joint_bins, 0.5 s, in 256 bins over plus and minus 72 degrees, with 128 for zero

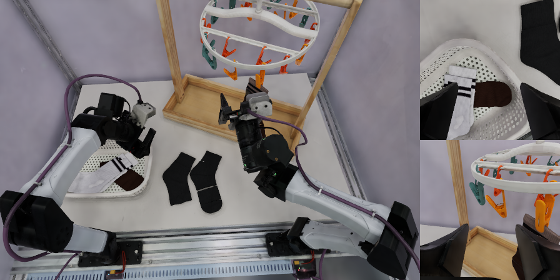R joints 50 63 47 40 39 -16, 307 -107 398, 93 15 33, 16 -99 1, 63. L joints -13 85 72 -49 14 25, 320 206 156, 40 -34 -85, -66 -75 -1, 83. Camera -126 -29 888, 52 -1 -85, -5 -100 -2

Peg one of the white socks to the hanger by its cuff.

128 128 128 128 128 128 190 152 128 129 118 142 158 243
